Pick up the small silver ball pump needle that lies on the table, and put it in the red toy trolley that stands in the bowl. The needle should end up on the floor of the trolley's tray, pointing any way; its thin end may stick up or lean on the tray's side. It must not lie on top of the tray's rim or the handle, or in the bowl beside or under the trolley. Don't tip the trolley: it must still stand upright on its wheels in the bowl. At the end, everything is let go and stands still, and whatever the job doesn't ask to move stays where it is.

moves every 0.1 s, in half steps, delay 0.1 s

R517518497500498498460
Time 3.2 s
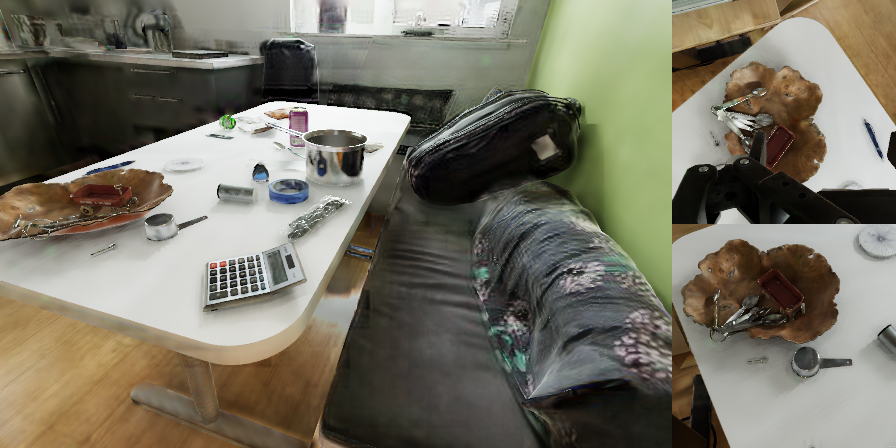C530 R367490373474596505447481582088e339412258

R534536494502494498460
R565570489503490494460
R592598485505486495460
R605620481505484493460
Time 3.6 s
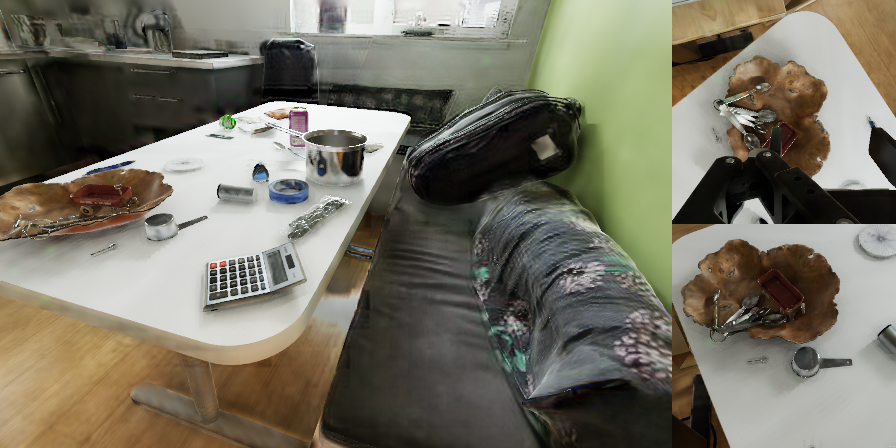C530 R373497372475597506444480580058e341412260

R609632480505482493462
R605636481503480492471
R600636483503480492480
R594638486503480492489
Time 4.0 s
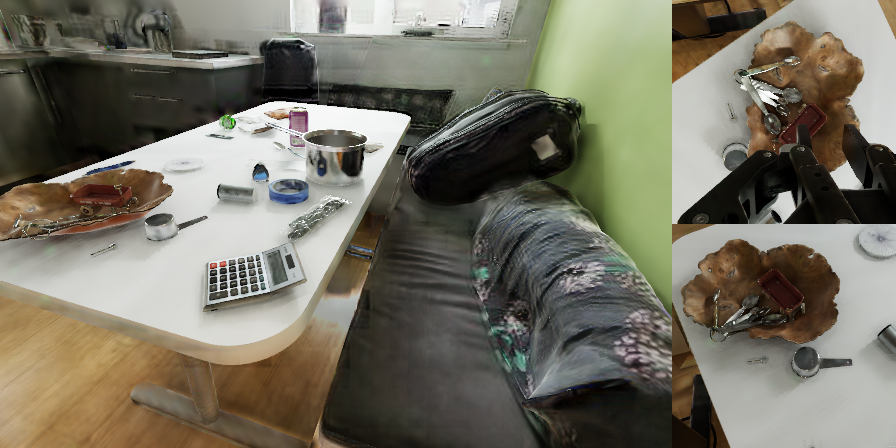C530 R388516369478597507437480575022e346409267

R590642487505480493500
R583646488505480493500
R579650487505478493500
R573654490505480495500
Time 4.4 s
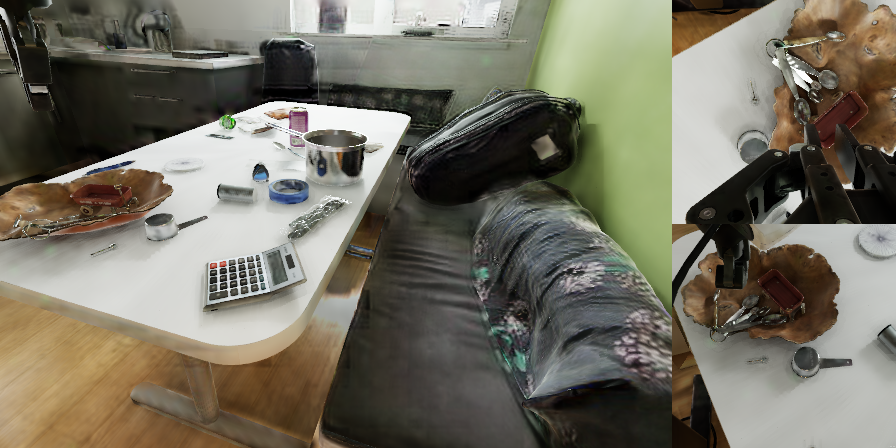C530 R400537367482598509429481568019e356407280

R566658493505480495500
R555652497505482497500
R545644500505484497500
R534620504504486499500
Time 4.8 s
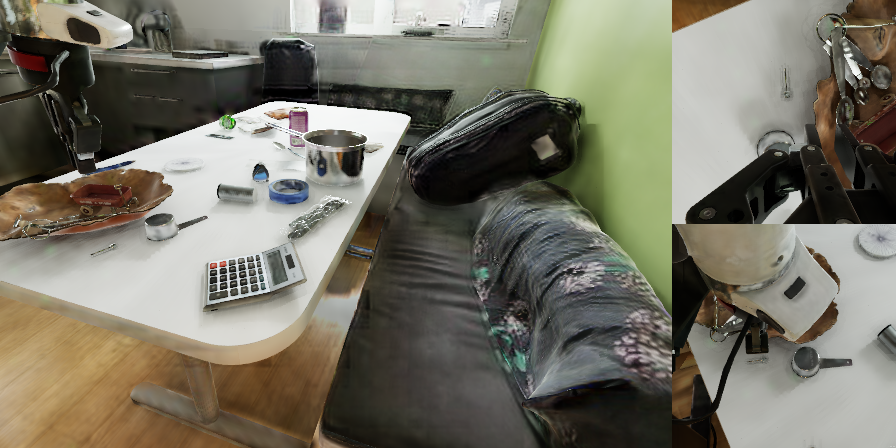C530 R407558364483598510423481561019e368408296

R527596511504488499500
R522568516504492499500
R519546520505494497500
R513526520503496496500
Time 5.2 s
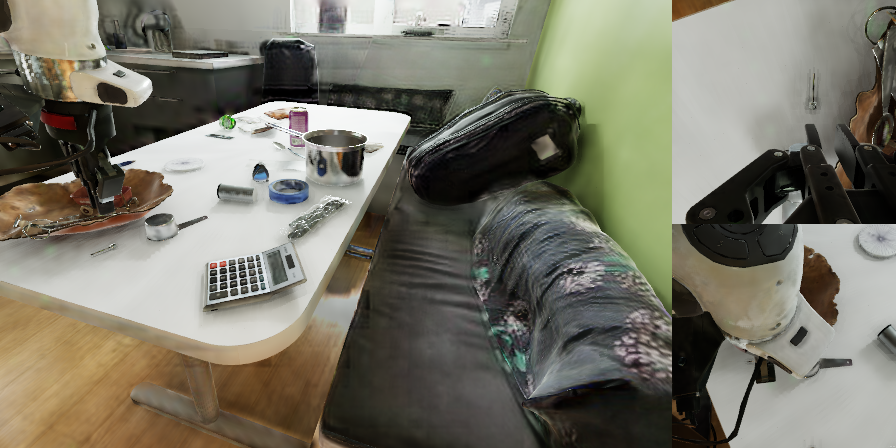C530 R410571363483598510421481558019e376412307

R509512518
R507504515
R506502515
R506502513
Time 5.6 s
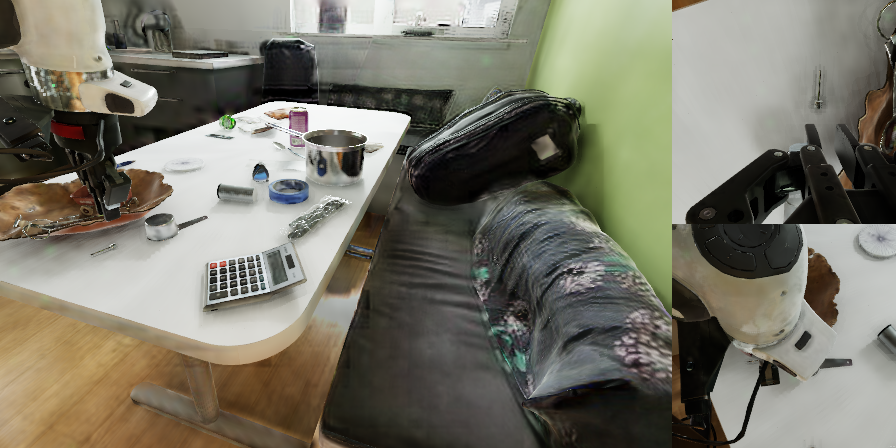C530 R411572364484598510420481557019e378413310

R506502513
R504502511
R503502507
hold
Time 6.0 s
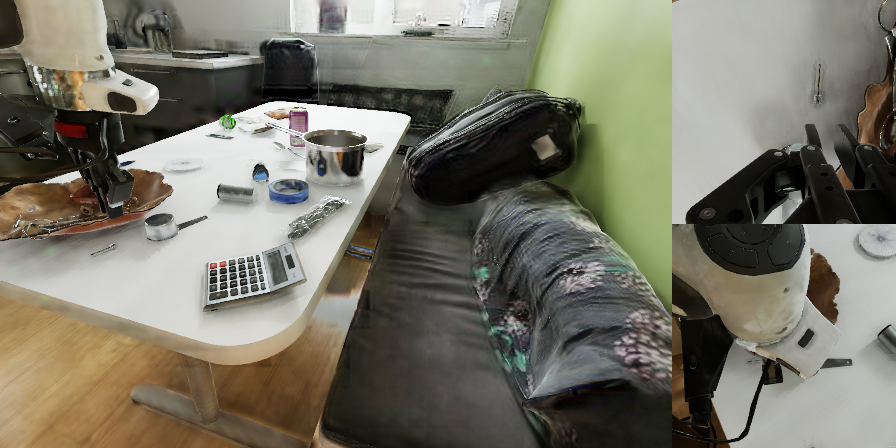C530 R411572365484598510420481556019e378413310

hold
hold
hold
hold
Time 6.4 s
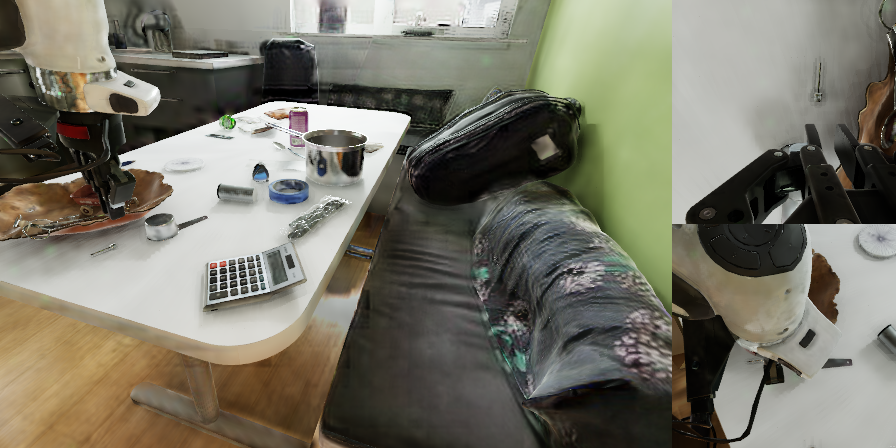C530 R411572365484598510420481556019e379414311

R491516494502500502500
R482534489503502505500
R476554486503504505500
R478568484501504504500
R486568489
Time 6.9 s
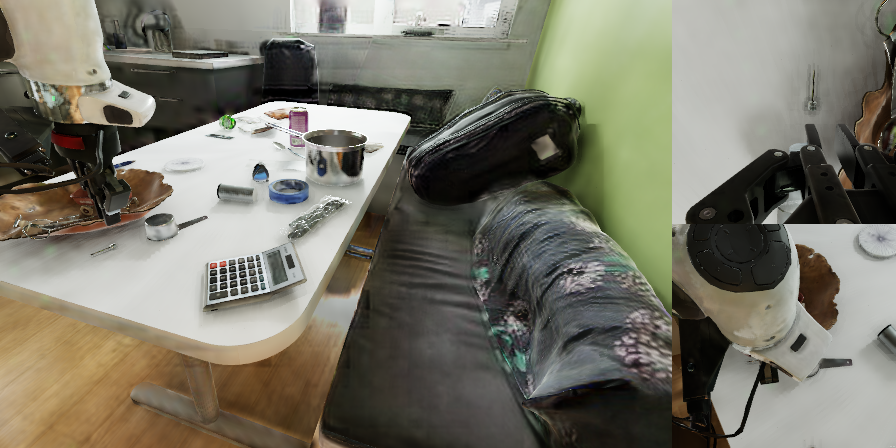C530 R408577364483598513421478557019e381416315

R492564497
R497550504
R501538506
R505526507
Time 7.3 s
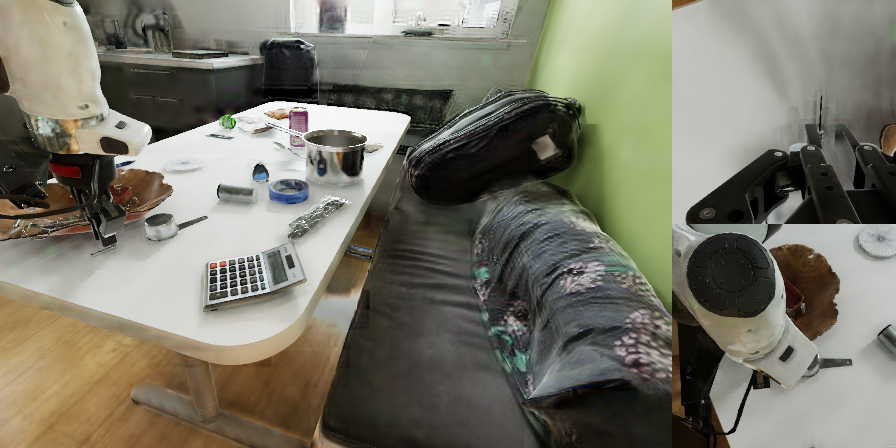C530 R405586363482598512421478558019e386420321

R505518505
R507510505
R506506503
R506502501
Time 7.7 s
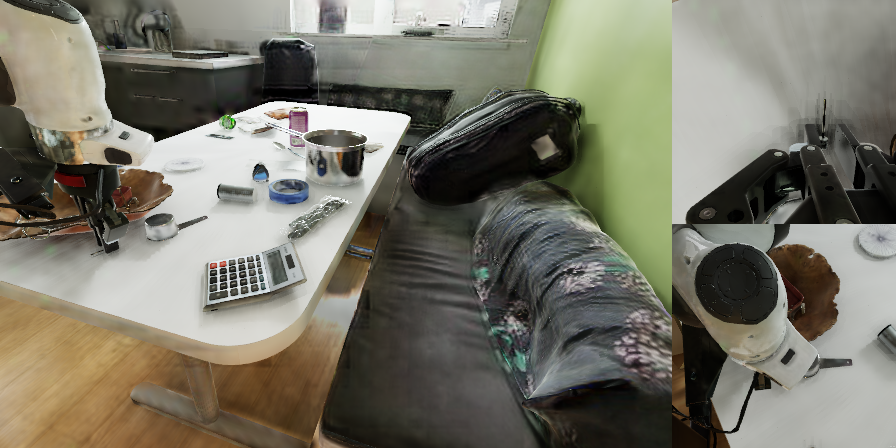C530 R405588364482598512421478558019e388423323

R506500501
R506498499
R508498499
R506498499
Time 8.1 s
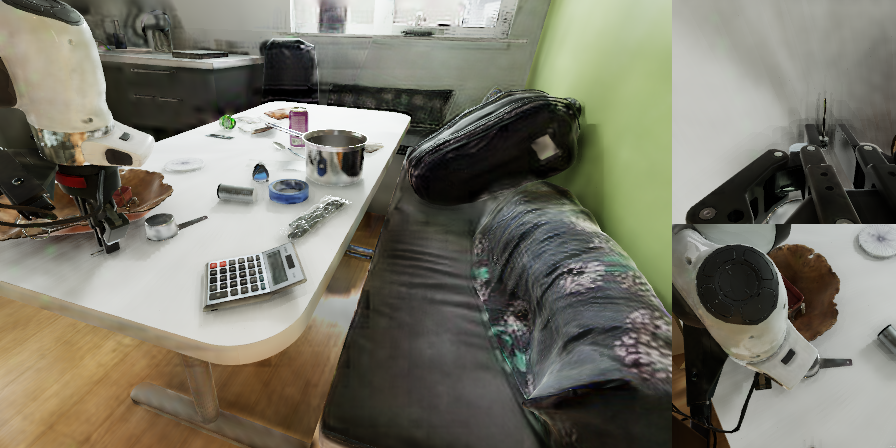C530 R405588364482598513421478558019e388423323

R504500501
hold
hold
hold
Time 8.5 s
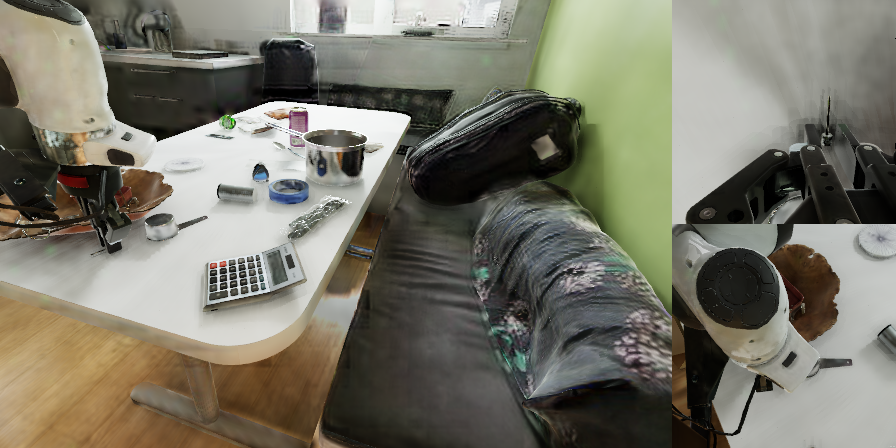C530 R406588364482598513422478558019e389423323

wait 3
R500502500500500500495
R500504500500500500495
R500502500500500500495
hold
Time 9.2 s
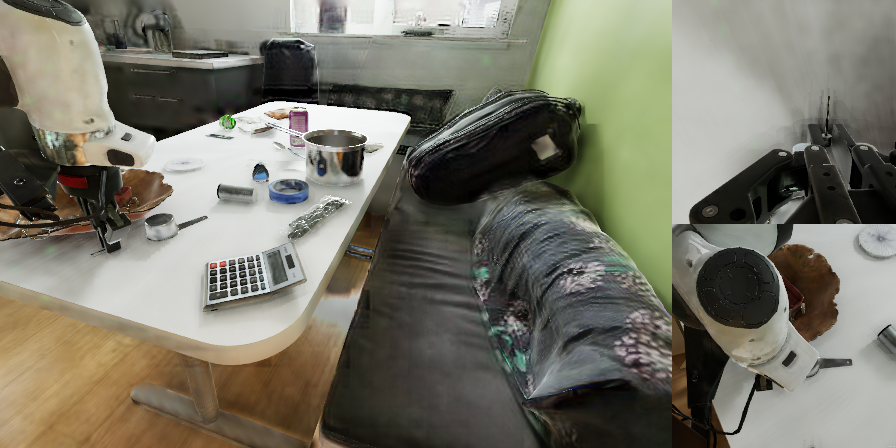C530 R406588364482598513421478558014e389423323

hold
hold
R500502500502500500486
R500502500502500500486
R500502500500500502488
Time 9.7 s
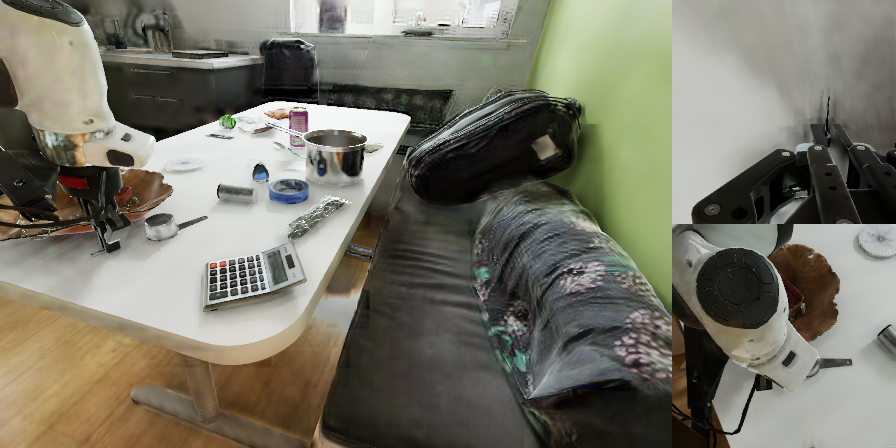C530 R406588364482597513421478558007e389423323

R502502500500500502493
R500502500500500502493
R500502498500500502493
R498478498
R498456498
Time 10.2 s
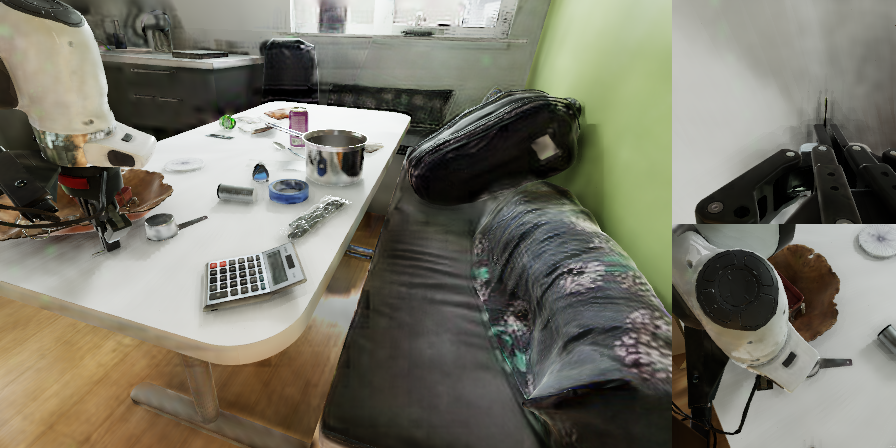C530 R406588365482597514421477557007e389423322

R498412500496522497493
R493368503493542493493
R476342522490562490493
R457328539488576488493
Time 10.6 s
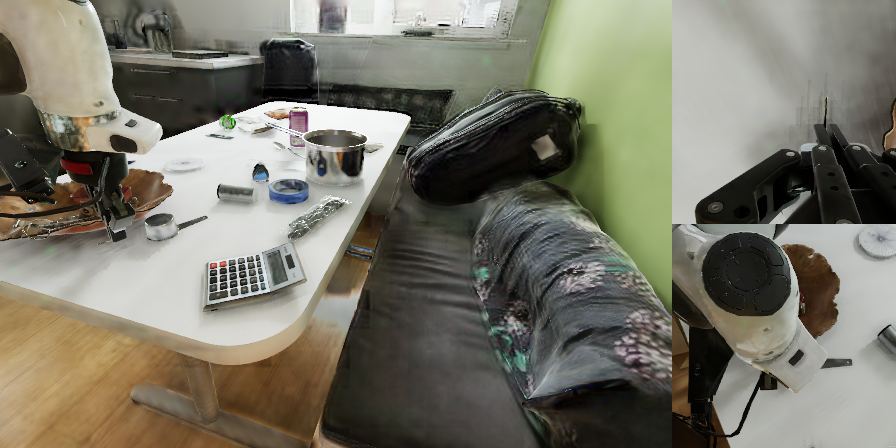C530 R410580367486598512429482568007e383418318

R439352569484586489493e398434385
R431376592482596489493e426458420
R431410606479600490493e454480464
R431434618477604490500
